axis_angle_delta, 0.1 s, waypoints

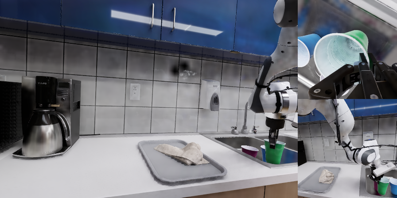R 485 -417 63, 14 -22 -96, -45 85 -26, 9. Camera -61 439 311, 96 -28 -4, -27 -96 5

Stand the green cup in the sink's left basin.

position: 1.4 -4.5 -5.2; rotation: -0.70 -0.67 -0.24 1.7; gripper: 1.0
